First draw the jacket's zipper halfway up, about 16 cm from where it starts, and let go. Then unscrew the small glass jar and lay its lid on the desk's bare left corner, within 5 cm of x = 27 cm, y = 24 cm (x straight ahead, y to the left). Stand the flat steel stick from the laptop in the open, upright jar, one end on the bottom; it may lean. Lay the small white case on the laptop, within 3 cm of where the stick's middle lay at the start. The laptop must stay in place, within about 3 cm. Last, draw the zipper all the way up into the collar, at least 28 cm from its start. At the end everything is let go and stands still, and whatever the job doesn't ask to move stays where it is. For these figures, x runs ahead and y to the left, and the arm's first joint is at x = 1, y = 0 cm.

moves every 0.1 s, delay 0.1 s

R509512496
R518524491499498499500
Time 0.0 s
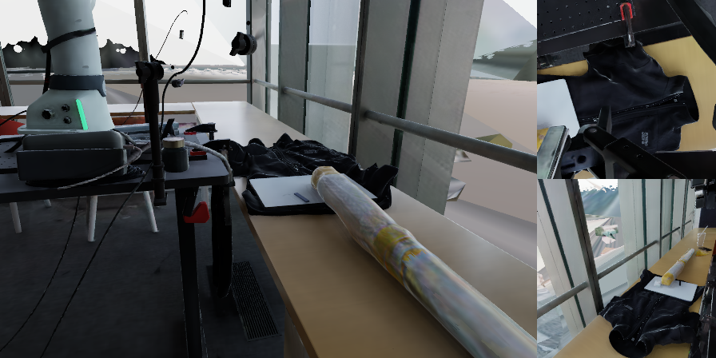C518 R469463542492599506494493600088e366378489

R532542484499497499500
R544556478498496499500
R553567473498495499500
R558573471498495499500
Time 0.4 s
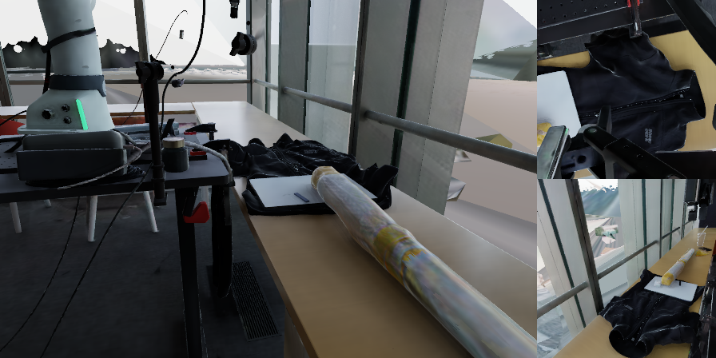C518 R476473539494600506492494599088e372378491

R560575471498495499500
R560575471498494498500
R561574472498494498500
R563572473497494498500
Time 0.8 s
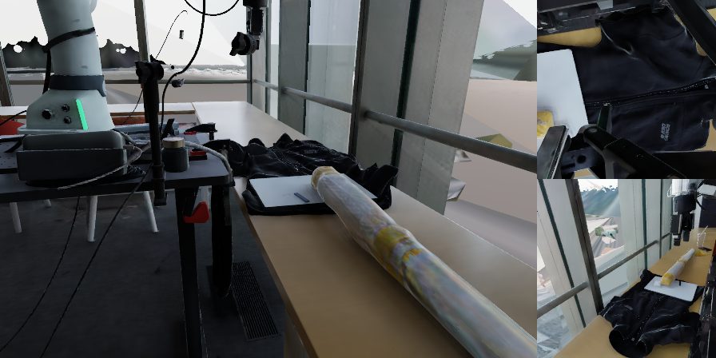C518 R491495531495600504488495599088e391378495

R565571473497494498500
R566572473498494498500
R566573474498494498500
R566573473498494498500
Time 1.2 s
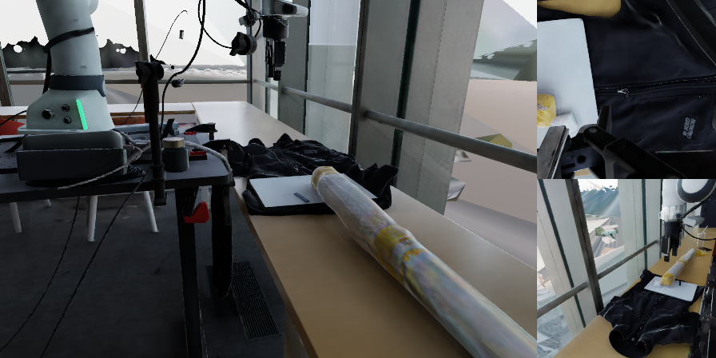C518 R507516523498600502483497598088e412385498

R561566476498495498500
R556559479498495498500
R547547483498496499500
R540536487499496499500
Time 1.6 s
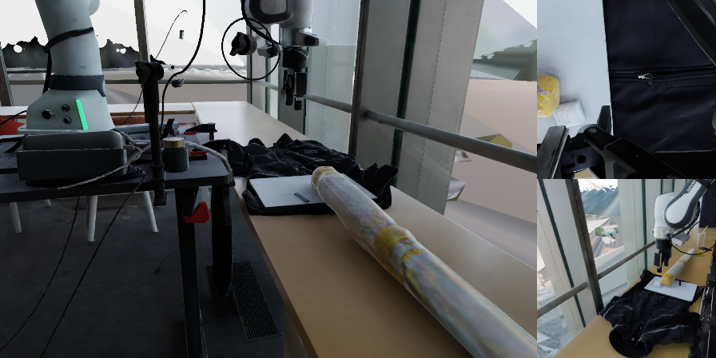C518 R520535516499600501479499598088e430396499

R530522491499497499500
R521511494499498498500
R515503496
R511499496
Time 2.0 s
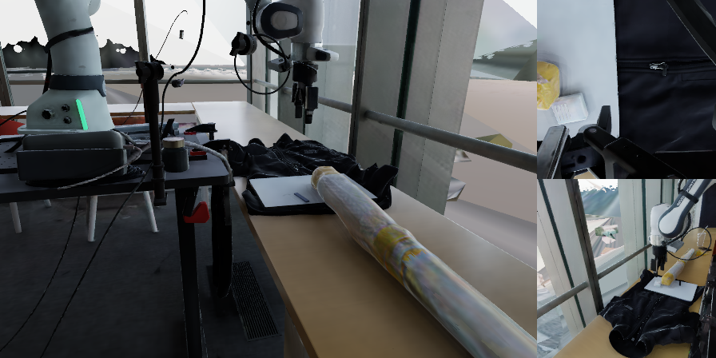C518 R527543515499600500477499597088e438403499

R509498496
R508499496
R506500496
R504501497
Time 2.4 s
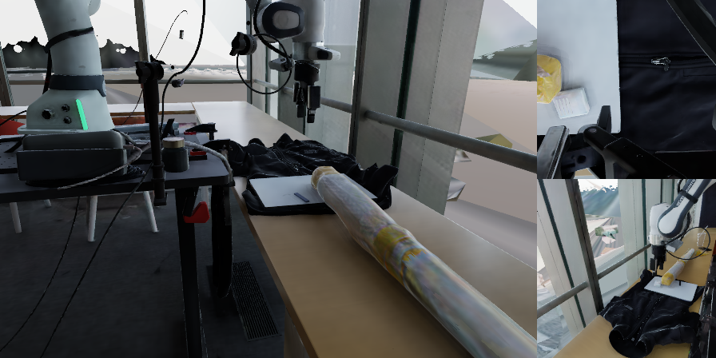C518 R528542514500600500476500597088e438403499

R502502498
R501502499
hold
hold
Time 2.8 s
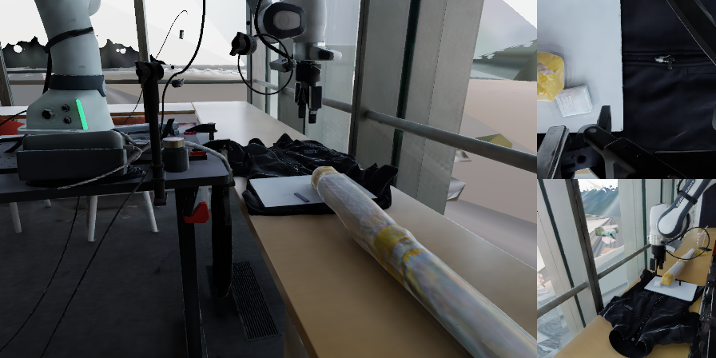C518 R529543514500600500476500597088e438403499

hold
hold
hold
R496513505500500500460
R492526509500500500460
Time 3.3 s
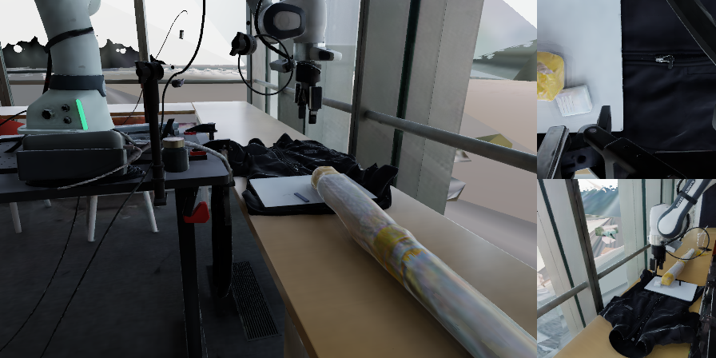C518 R529543514500600500476500597086e439404499

R486548515500500500461
R481565521500500501471
R480571521500500501481
R483571519500501500491
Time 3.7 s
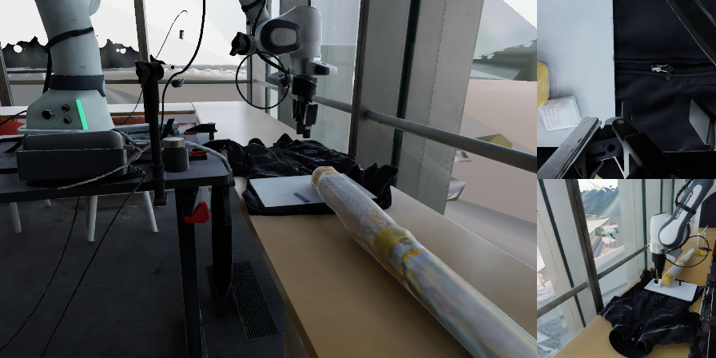C518 R526555517500600500474500597050e443409501

R490558513
R497545508
R503530504500503500500
R505521503500503500500
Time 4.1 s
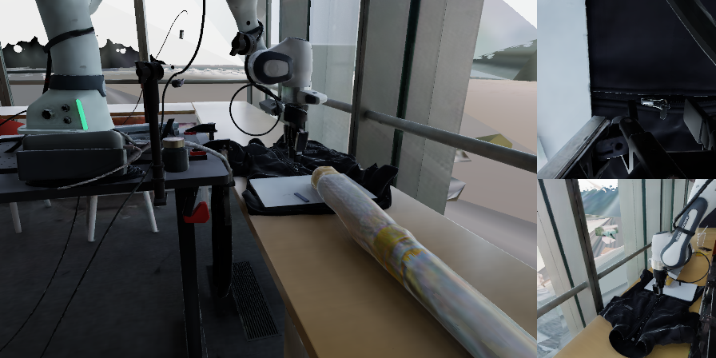C518 R522573520500600500473500596045e449419504

R505511503500503500500
R504505503500503499500
R502502502500503499500
R501500502500503500500
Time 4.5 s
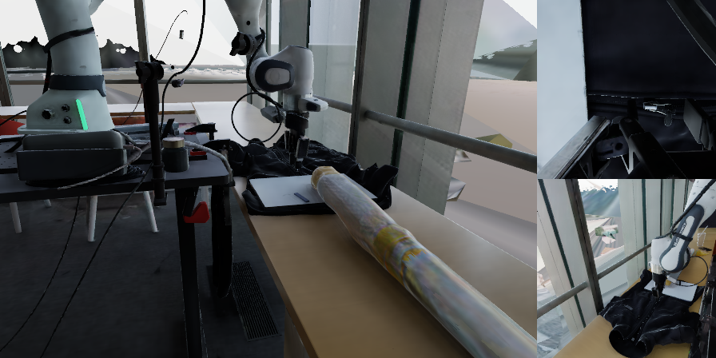C518 R523577520500600500473500596045e451423504

R500500502499503500500
R500500502499503500500
hold
hold
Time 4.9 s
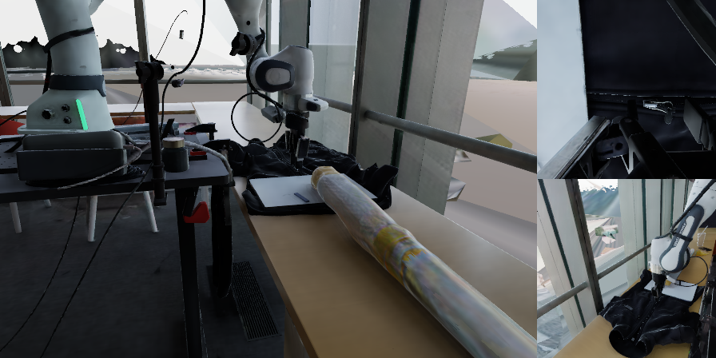C518 R523577520500600500475500597045e451423504

hold
hold
hold
R500500498500500500460
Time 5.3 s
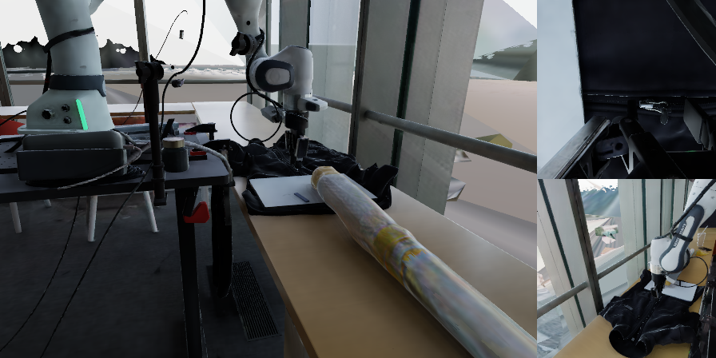C518 R523577521500600500476500597045e451423505

R500500498500500500460
R500500498500500500460
R500500499500500500467
R500500500500500500478
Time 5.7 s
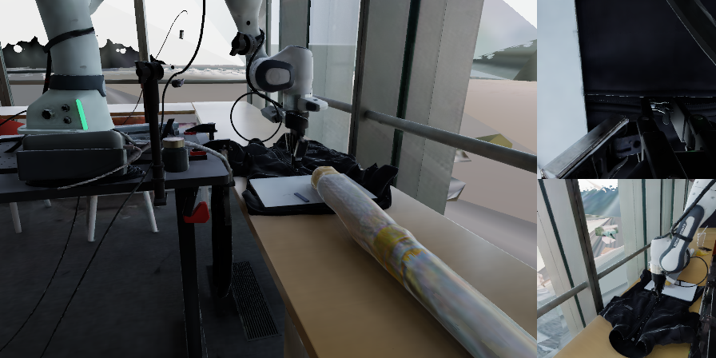C518 R523577521500600500476500597022e451424505

R500500500500500500479
R500500500500500500479
R500500500500500500479
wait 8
R498500508
R496499516
R492499530
R489499542
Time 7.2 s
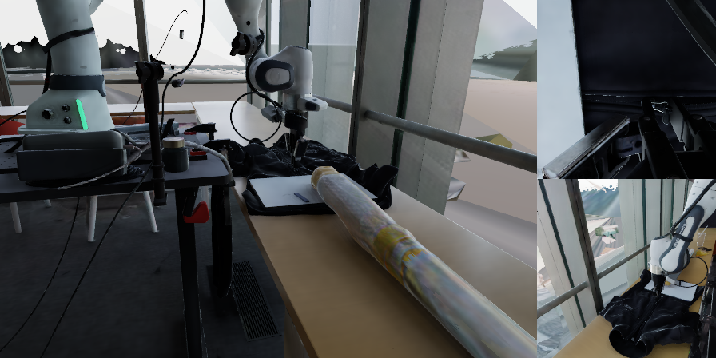C518 R523577522500600500476500597020e451424506

R486498555
R484498563
R484498565
R484498564
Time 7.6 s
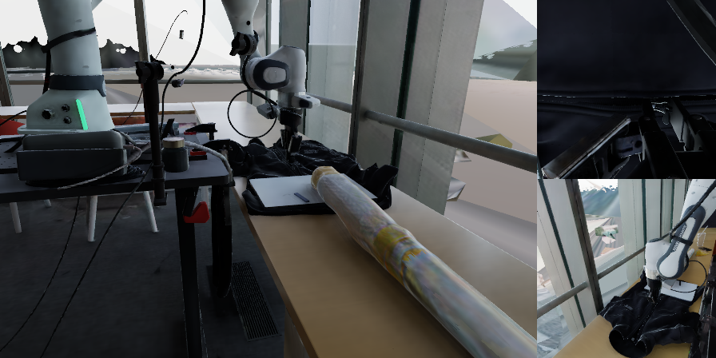C518 R519577537500600499475501597020e449424513

R486498556
R488498548
R491498536
R493498527
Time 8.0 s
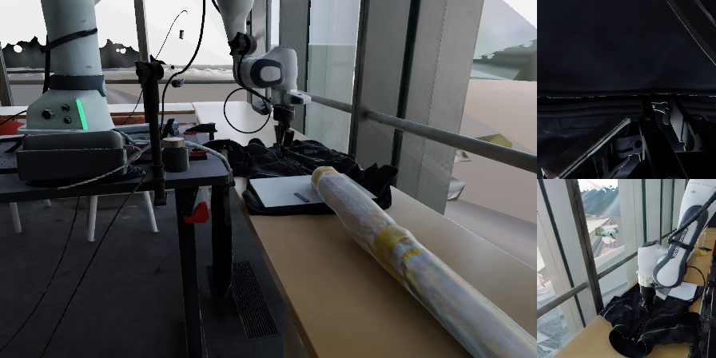C518 R514577554501600499474501597020e446424522

R496499516
R498499508
R499499504
R500499502
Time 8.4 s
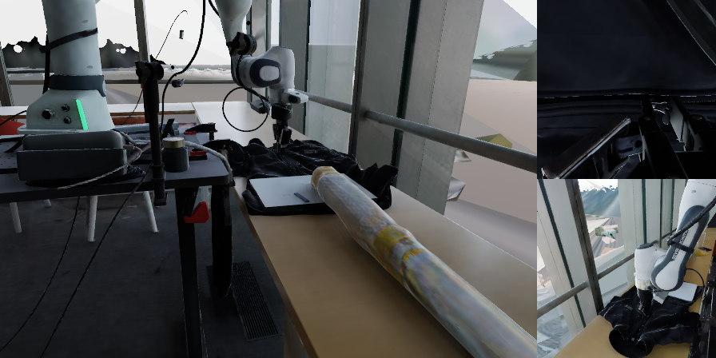C518 R513577559501600499475501597020e445425524

R500499502
R500499502
R500499502
R500499502
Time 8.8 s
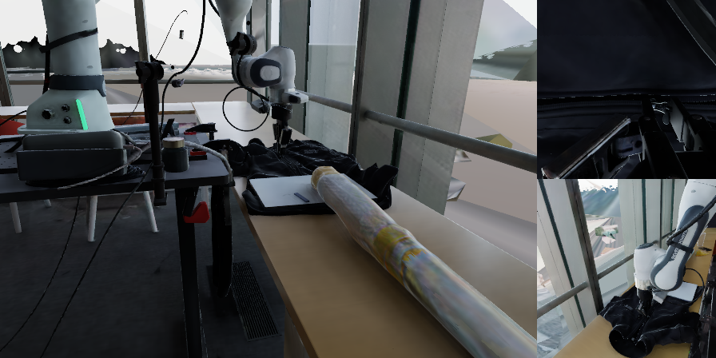C518 R513577559501600499475501597020e445425524

R500499502
hold
hold
hold
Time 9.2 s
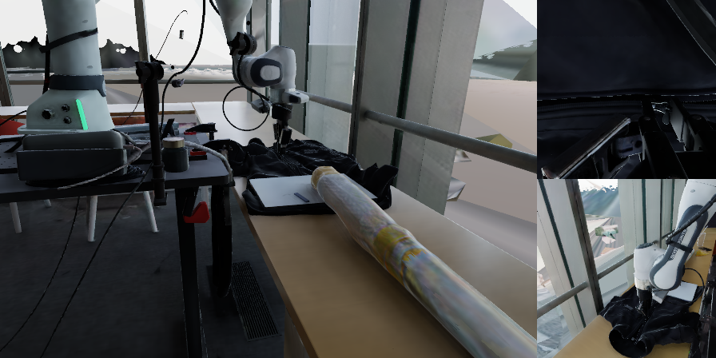C518 R513577559500600499476501597020e445425524

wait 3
R500499500501499500540
R500499500501499500540
R500499500501499500540
R499500499500499500538
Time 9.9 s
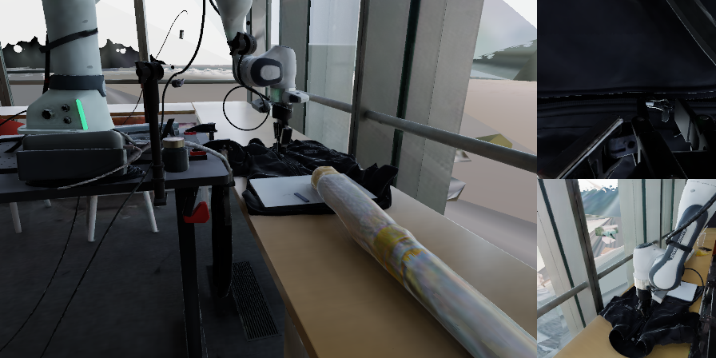C518 R514576560500600500476500597034e445425524

R497501498500500501529
R497501497500500501520
R497501497500500501510
R497501498
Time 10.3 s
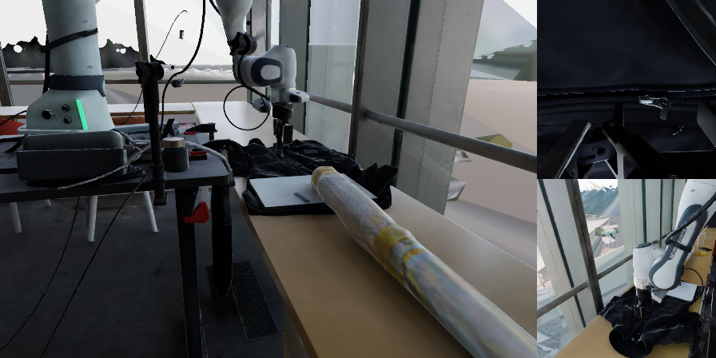C518 R514576560500600500476500597067e445425524

R497501498
R497501498
R498501499
hold
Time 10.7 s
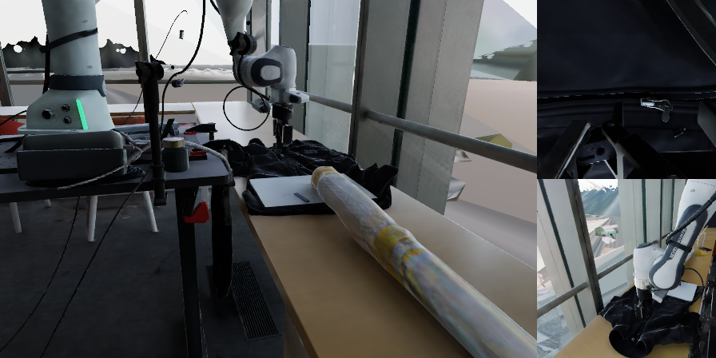C518 R513576559500600500476500597067e445425524

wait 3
R500489500
R500478500
R500458500500501500500
R499440499500503500500
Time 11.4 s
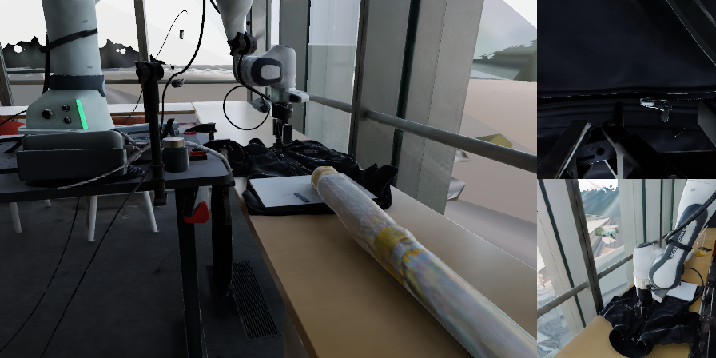C518 R514575559500600500476500597067e444423524

R492424488500514500500
R484414476500525500500
R473423458499536500500
R465434444498543500500
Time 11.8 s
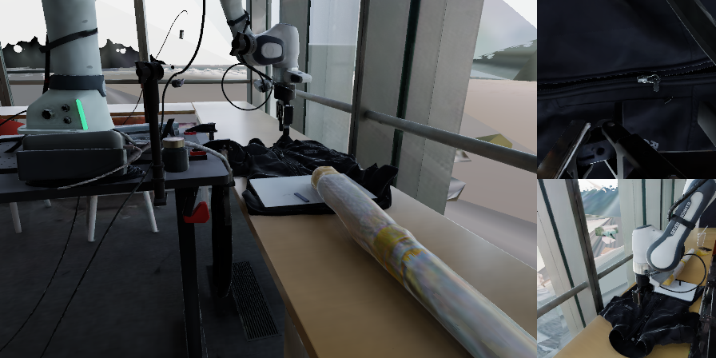C518 R514557558500600501489499599067e438412520

R459448439498548500500
R457457439499552500500
R458461442499554500500
R460461445499554499500
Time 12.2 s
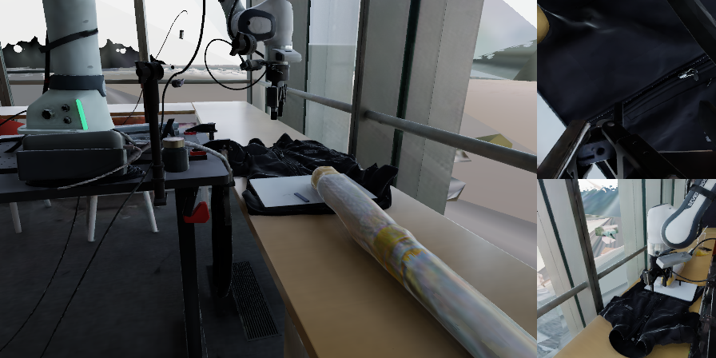C518 R507543540499600500534500594067e427397513

R462461446499555499500
R461461447500555499500
R460463447501555499500
R459465447501555499500
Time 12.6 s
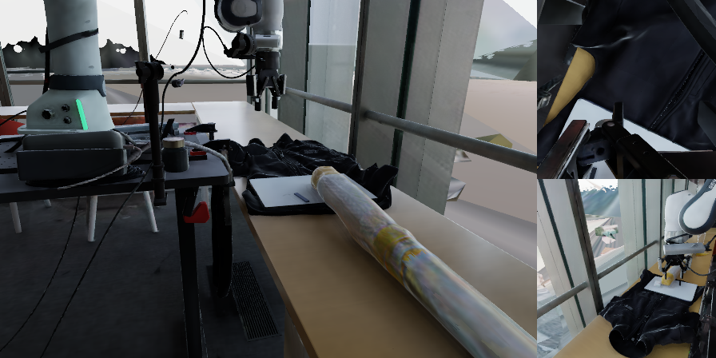C518 R498534523499600499577501564067e416388506

R457469447500555499500
R455473447499554499500
R453478447499554499500
R453481447500554499500
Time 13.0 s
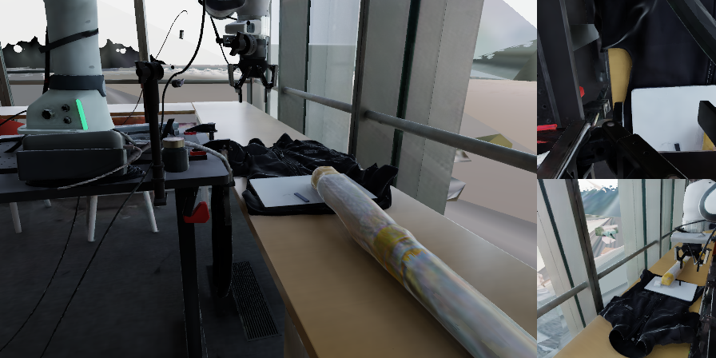C518 R488527506499600500599501514067e404381496

R452486446500554499500
R452489446500554498500
R451492446500554498500
R450495447500554498500
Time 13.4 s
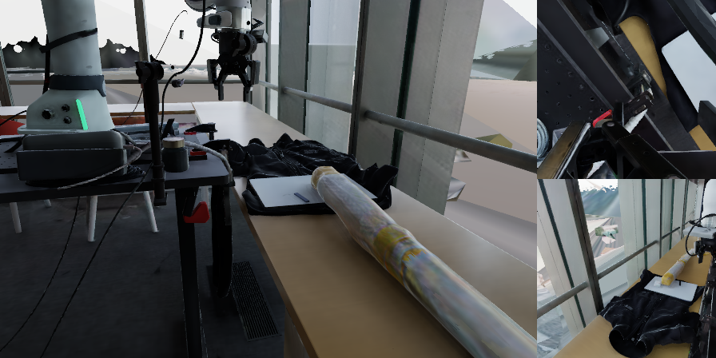C518 R476524489498600500592502462067e392378486

R450496447500554498500
R451498447500554497500
R453498448499553497500
R455498450499551497500
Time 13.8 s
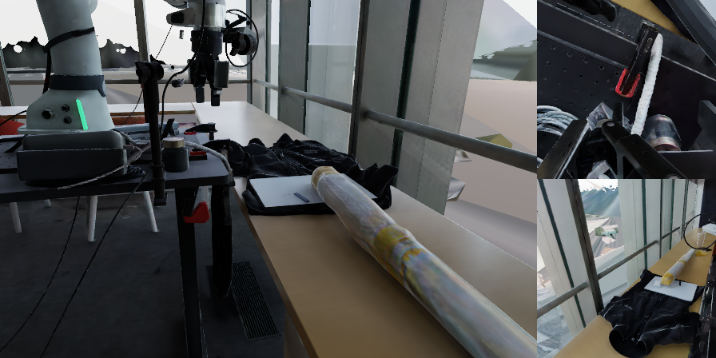C518 R461525471497600500560502420067e381378481

R462498457499545497500
R468499463499540497500
R476499472499532497500e482501513
R482499478498525497500e489500515
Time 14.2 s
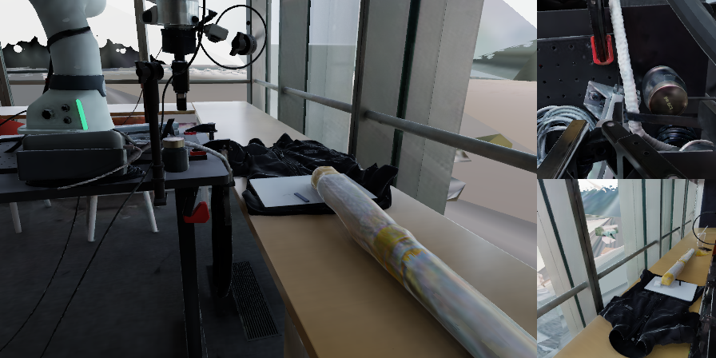C518 R449525457498600501520502402067e372378482

R490499488498517497500
R498499496498510497500
R502499501499506497500
R504499503499505497500
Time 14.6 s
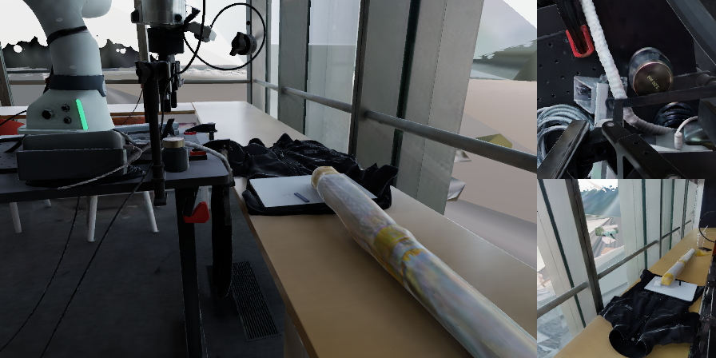C518 R445525452497600501506501400067e370378485

R504499502499504497500
R504499502499504497500
R503499502500503498500
R502499501
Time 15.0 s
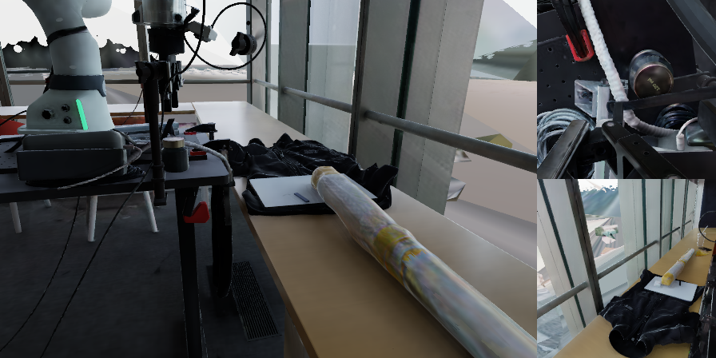C518 R446525453499600500503500400067e370378485

hold
hold
hold
hold
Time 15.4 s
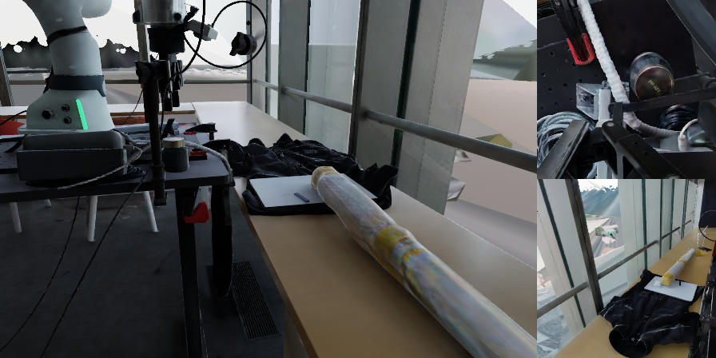C518 R446525453500600500502500400067e370378485

hold
R503504501499497504500
R507507501498493509500
R511511502497489515500
R515515501497486520500
R519520499496485523500
R521524497495484525500
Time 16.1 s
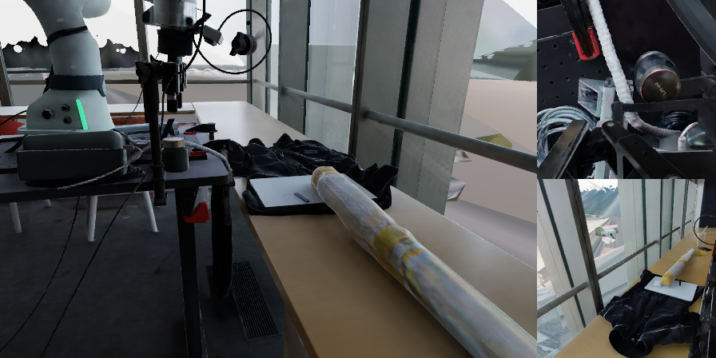C518 R448526455491600498510499401067e377377485

R517531495495484526500
R513535492495483526500
R504535489495486522500
R497532486496489517500
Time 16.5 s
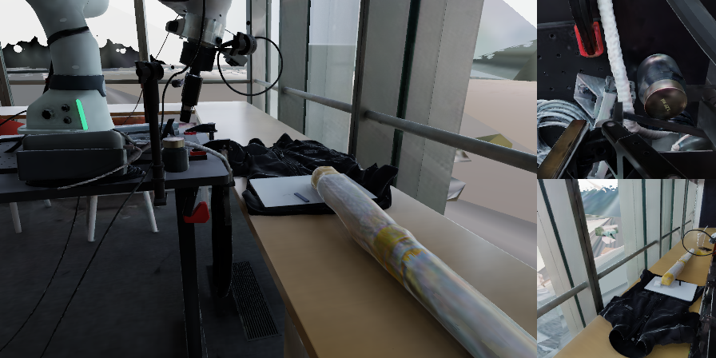C518 R452531457474596494522500402067e395379484

R492525485496491513500
R492518486497493510500
R494512488497494507500
R495509489498495505500
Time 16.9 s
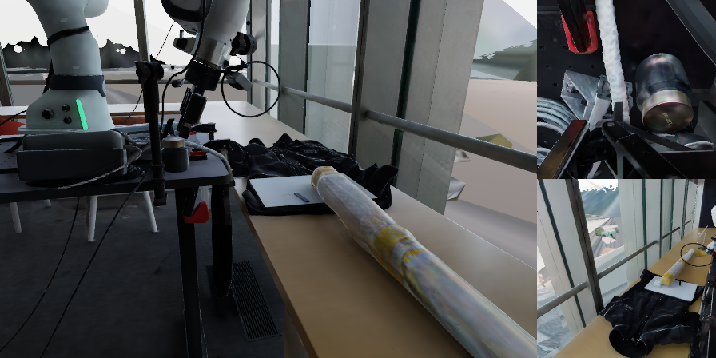C518 R449540455463592490529501404067e409383483

R496508489498495503500
R496509489498496503500
R495510488498496502500
R495509489498497502500
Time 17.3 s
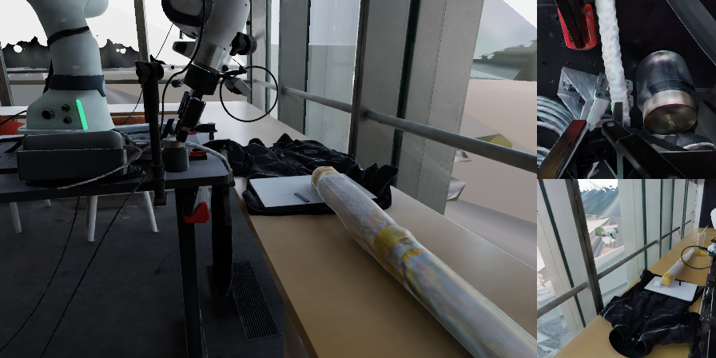C518 R448542455461591489530501405067e411384483

R497507489498497501500
R498505490498497501500
R499504491498497501500
R498503491498497501500
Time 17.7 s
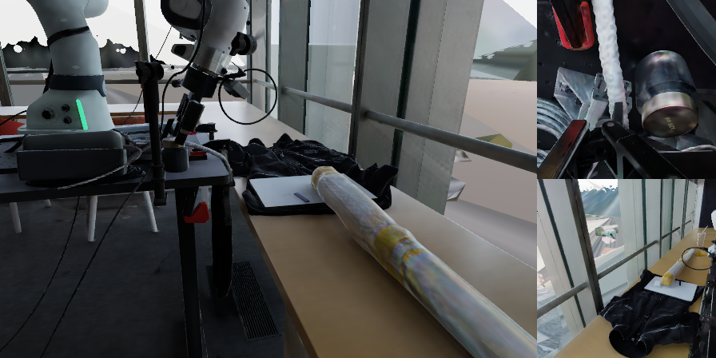C518 R447543454461591489530501405067e412384483

R498503491498497501500
R499503493499498501500
R499503495
R501502498
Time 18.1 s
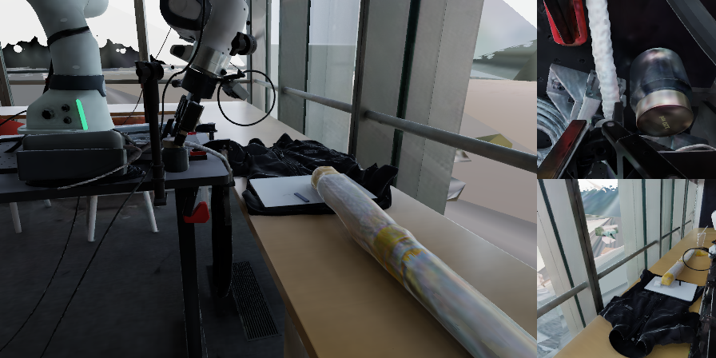C518 R447544453461591487532500405067e413385482

R502501498
R502500499
R502499499
R502499499
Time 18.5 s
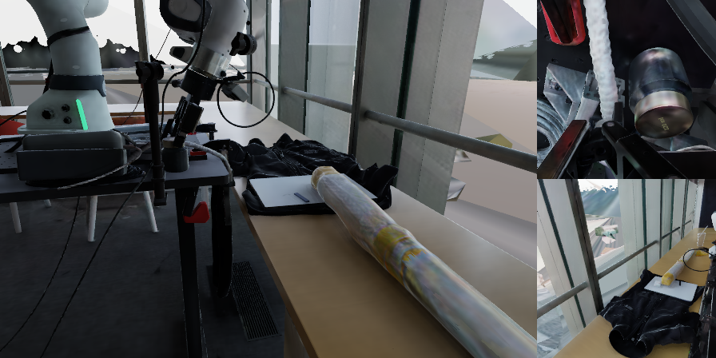C518 R446544452460591487532500405067e413385482

hold
hold
hold
hold
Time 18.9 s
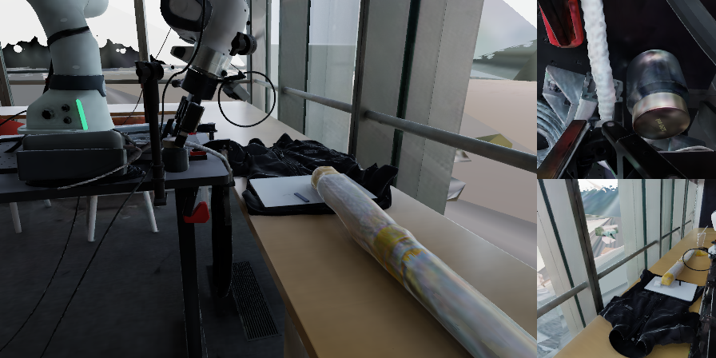C518 R447544452461591487532500405067e413385482

hold
R498500500500500501460
R497500500500500501460
R497500500500500501460
R497500500500500501460
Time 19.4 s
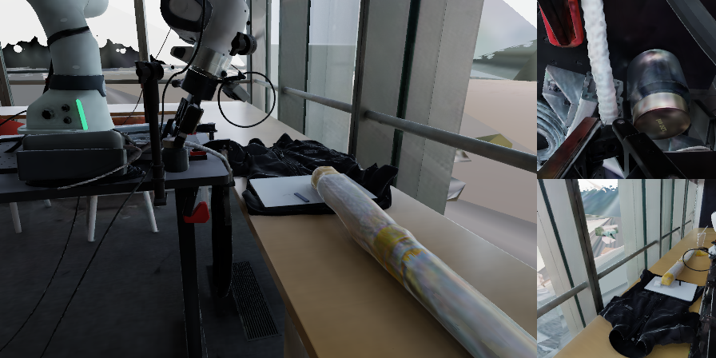C518 R447544452460591487532500405051e414385482

R497500500500500500460
R497500500500500500460
R499498500500503500460
R501496501500507500490
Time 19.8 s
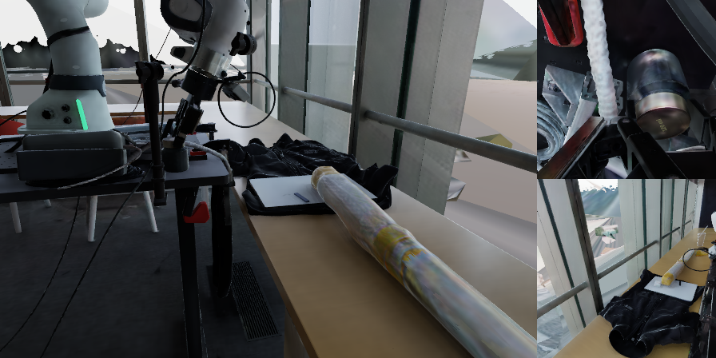C518 R447544452460591487532500405048e414385482

R505496502500514500490
R510496504500520500490
R512498505501522500490
R513501505501521500490e514506506
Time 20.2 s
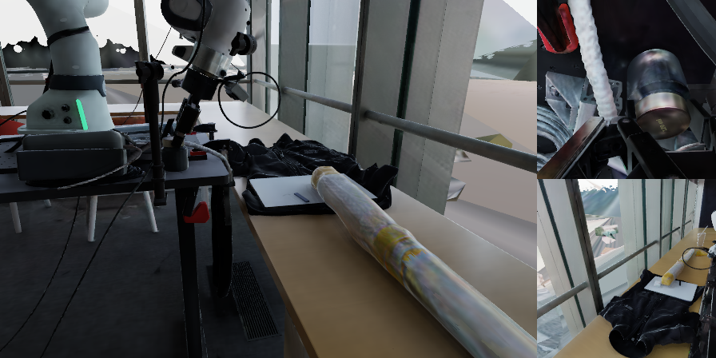C518 R447544452459591490521499402048e414385482

R509502505501515501490e513506508
R507502505501509501490
R499507509501504502490
R492511511502503504490
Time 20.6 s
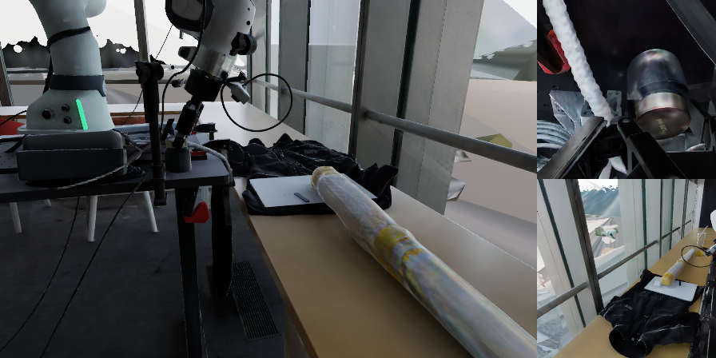C518 R449544451458591496508499400048e417387483

R488514512502503504490
R484518513503502505490e520511513
R485517513503497505490e520510516
R487517512503491504490
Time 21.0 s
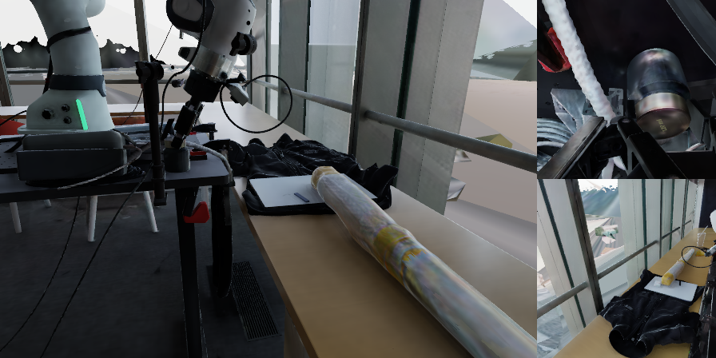C518 R448544451456590497506499400048e417387484

R488517512502483504490
R488517511503478503490
R488517511502474502490
R488517510503473501490e508504518
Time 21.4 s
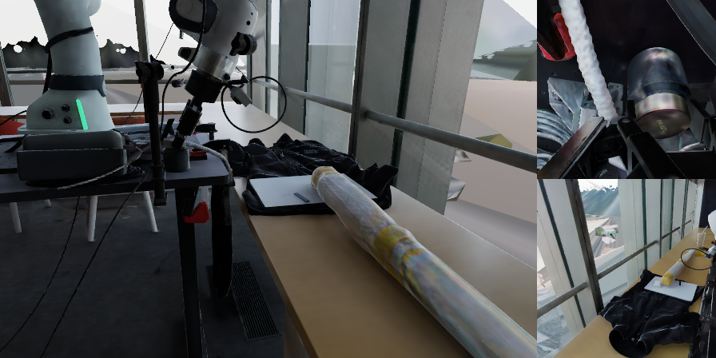C518 R447544452455589491521500402048e418387487

R488517510503472500490e506503518
R488517510504471500490
R488517510504470500490
R488517510504471500490
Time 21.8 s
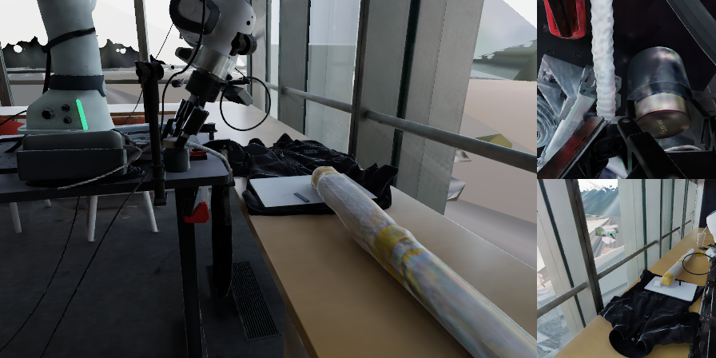C518 R447544452457588480545501411048e418387490

R488517510505471499490
R488517510505471499490
R495512510505473498490
R500500500500500500490
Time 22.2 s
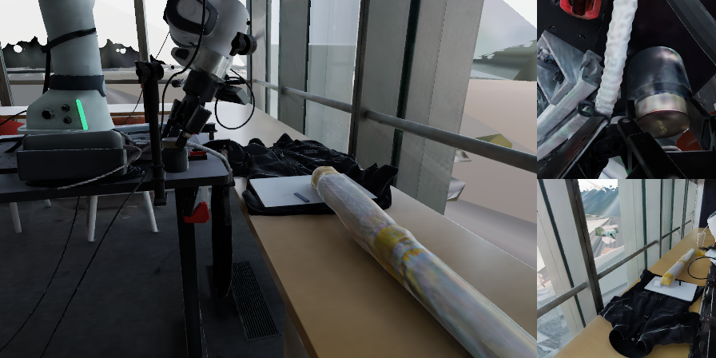C518 R447544451461587471561502421048e416386491

R500500500500500500490
R500499501500506500490
R501499501
R501499503
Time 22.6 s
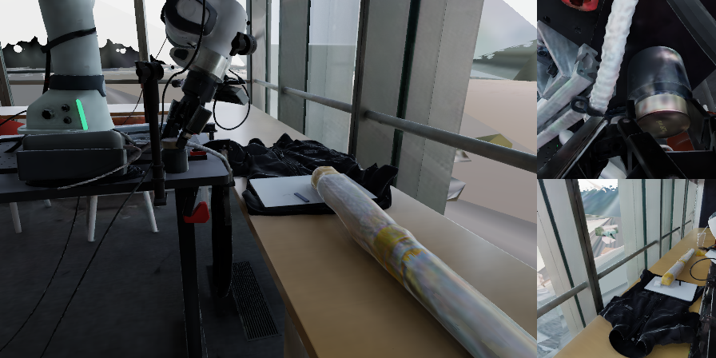C518 R447544450462587469564501424048e416386491

R501499504
R501499504
R504497506
R506495508
